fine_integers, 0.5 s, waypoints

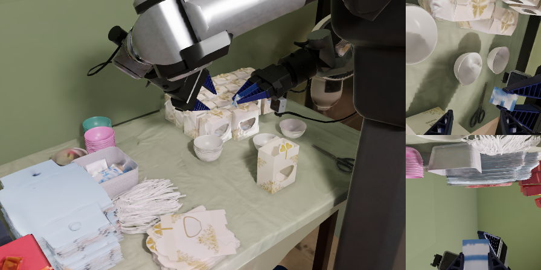R 346 90 184, 19 92 -34, -98 20 0, 21. L 362 174 204, 11 -73 -68, 19 -65 73, 42. Camera -418 836 707, 67 -55 -51, -64 -77 0
34557,8988,18372,-12788,15683,8959,2118,36179,17352,20376,22990,2737,354,4174

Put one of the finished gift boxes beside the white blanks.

34206,1781,16929,-17479,16873,8490,1393,38724,15241,18372,24020,7464,-747,5376
